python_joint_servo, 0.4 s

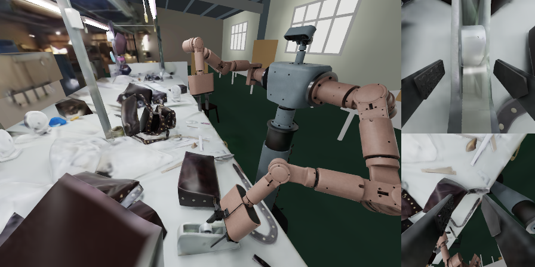R joints 2 105 76 -28 25 119 97, 509 -82 340, -5 13 -99, -94 -34 0, 44. L joints -123 -50 145 -95 -26 57 -41, 637 440 58, 59 -9 -80, -16 -99 -1, 82. Camera 769 747 652, -24 -84 -48, -96 28 -1
right.servo_j([0.038, 1.825, 1.333, -0.496, 0.441, 2.080, 1.689])
right.gripper.move(0.044)
left.servo_j([-2.155, -0.866, 2.523, -1.662, -0.460, 0.994, -0.721])
left.gripper.move(0.082)

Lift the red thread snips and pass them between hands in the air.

right.gripper.move(0.042)
left.servo_j([-2.335, -0.828, 2.518, -1.773, -0.614, 1.182, -0.711])
left.gripper.move(0.076)
